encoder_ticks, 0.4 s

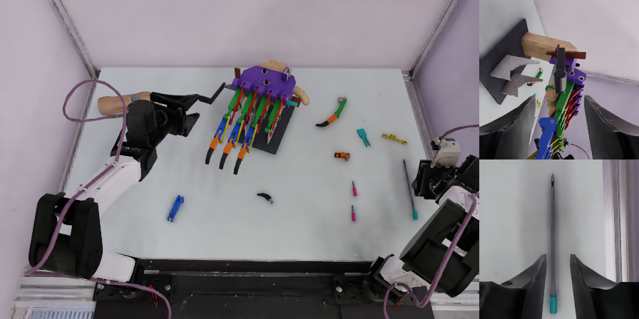R joints -41 80 38 -9 -26 -29, 280 -471 61, 72 -4 -69, -4 -100 1, 25. L joints -10 82 47 18 10 -87, 424 163 222, 90 -35 -28, 26 -10 96, 54. Camera -174 18 958, 51 2 -86, 2 -100 -1
1580,2954,2478,1944,1750,1715,25,1933,2982,2587,2249,2159,1063,54

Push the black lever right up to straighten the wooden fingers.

1583,2942,2460,1938,1757,1712,26,1933,2982,2587,2249,2159,1063,54
